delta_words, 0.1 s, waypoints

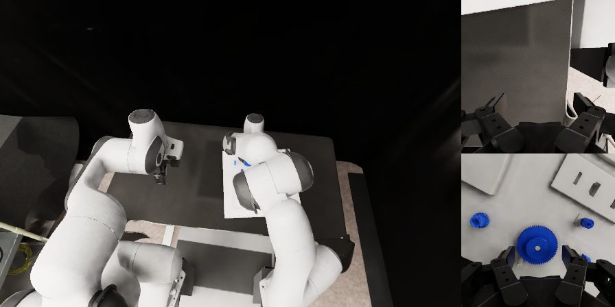R 117 1109 661, 0 100 0, -86 0 -52, 62. L -233 840 432, 1 100 -2, -9 -2 -100, 85. Camera 1156, 1 85 53, 100 -2 0

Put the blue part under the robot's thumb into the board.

R right 15 up 22 near 1 cw 1 close 20
